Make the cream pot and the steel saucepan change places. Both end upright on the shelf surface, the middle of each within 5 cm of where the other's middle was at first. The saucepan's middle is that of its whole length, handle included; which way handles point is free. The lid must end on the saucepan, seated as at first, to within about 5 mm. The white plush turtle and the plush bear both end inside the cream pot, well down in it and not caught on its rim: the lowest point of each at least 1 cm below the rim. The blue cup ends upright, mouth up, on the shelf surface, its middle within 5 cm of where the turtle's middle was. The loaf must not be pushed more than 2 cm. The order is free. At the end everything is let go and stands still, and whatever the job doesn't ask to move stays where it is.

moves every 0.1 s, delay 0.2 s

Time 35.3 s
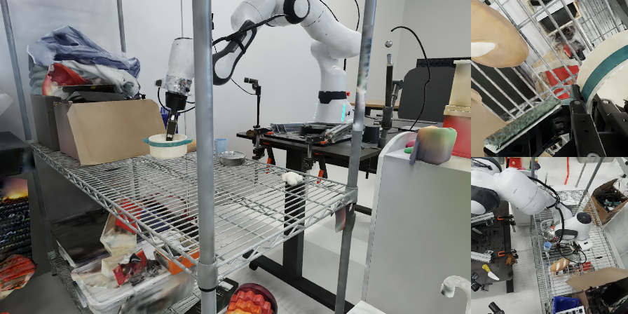C515 R443558512480598497517500401005e548440565

R497501500
R497501499
R497501499
R498501499
R498501499
R498501499
R502495495
R506490492
R524488479
R541486469
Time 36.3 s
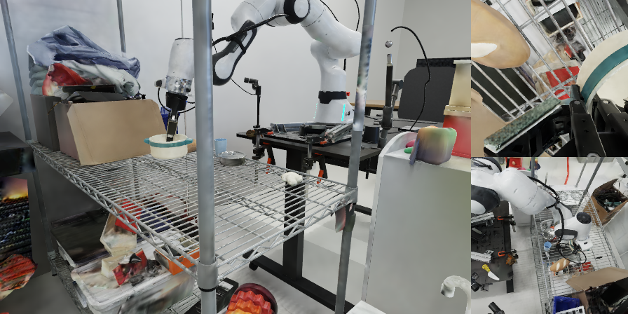C515 R443558512480598497518501402005e548439565

R560489459
R572492453
R577494452499503501495
R578495453499504501495
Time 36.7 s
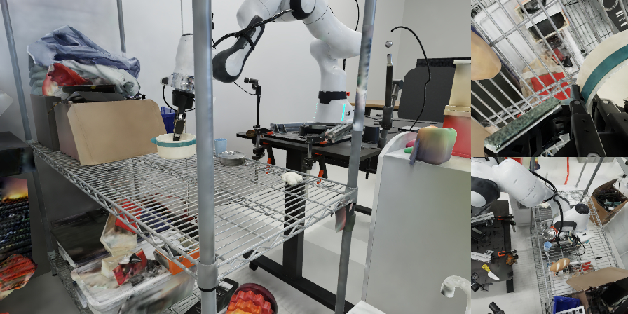C515 R453556501480598497520501402005e553436561

R577495456499504501495
R575495457499504501495
R572497458499503501495
R569500458499503501495
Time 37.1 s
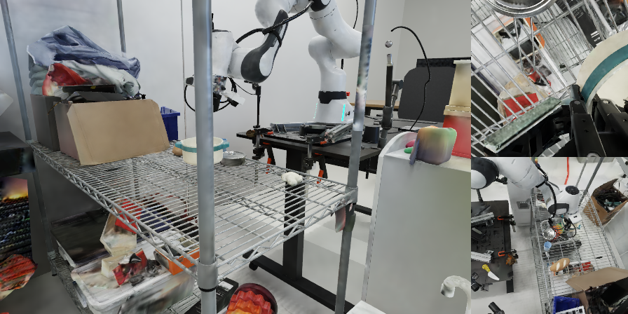C515 R476556484481598497520501402005e563430553

R554512467499503502495
R540522476499503502495
R520528489499503502495
R505531497498503502495
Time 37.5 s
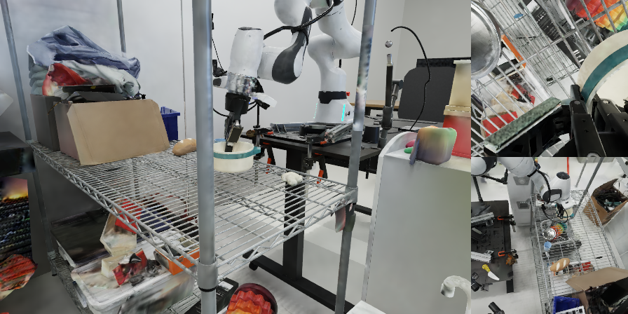C515 R497557470481598497520501402005e572428547

R496528500498503502495
R493524500498503502495
R494516498498503502495
R495509495498503502495
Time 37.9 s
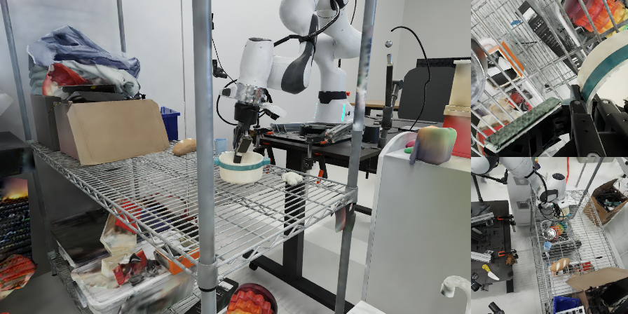C515 R502564470481598498520502402005e574431544

R495505493497503501495
R495503493497503501495
R495503493497503501495
R495504493498503501495
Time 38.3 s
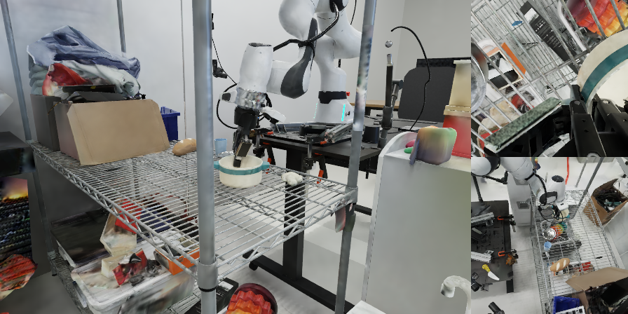C515 R502567470481598498520502402005e574432543

R496504494
R497504496
R498503498
R499501499
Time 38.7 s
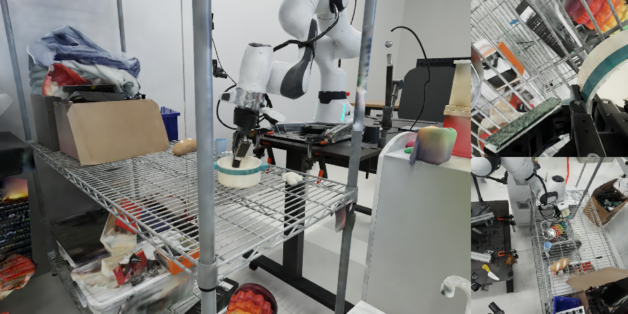C515 R501567469480598497518501402005e574433543

hold
hold
R502499500
R502500500
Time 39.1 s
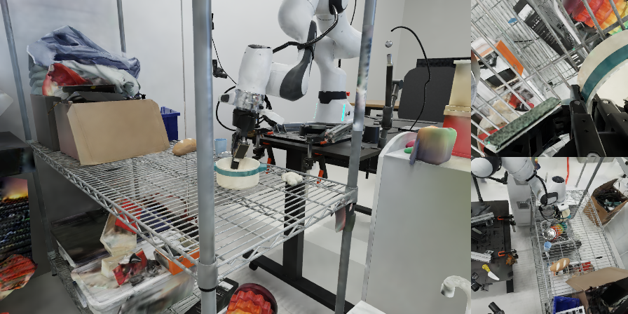C515 R500568469479598497517501401005e573434542

R502500500
hold
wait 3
R501498501500499500540
R501497501500499500540
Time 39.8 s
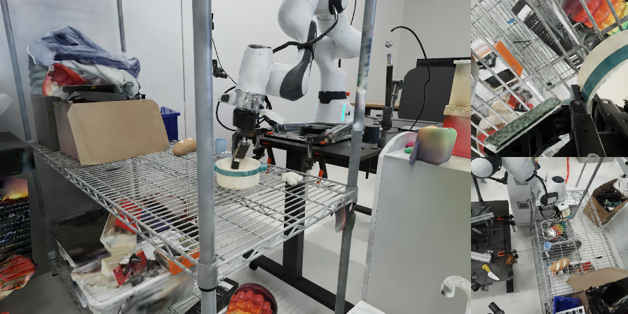C515 R500568468480598497517500401005e573434542

R501489501500499500540
R501481501500500500540
R508468500501491498540
R516458499503482496540
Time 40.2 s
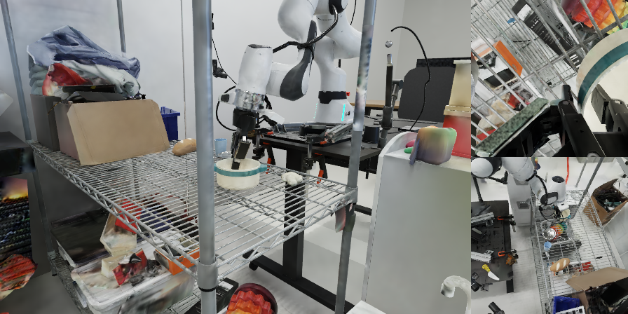C515 R500567468479598497517500401026e573434543

R539460496505470493540
R559465494507462491538
R577478492508456490529
R587490491509453490521
